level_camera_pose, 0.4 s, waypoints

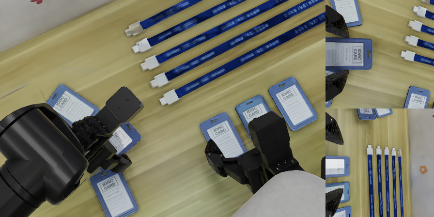R 132 889 146, -29 77 58, 90 1 44, 87. L -105 970 131, 18 97 17, 67 1 -74, 68. Camera 1020, 0 98 21, 100 0 0
R533722286471577558590501544087 L474742283518597517567501426068

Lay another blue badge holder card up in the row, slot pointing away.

R533722287472577558590501544088 L482742276510597524593500463056
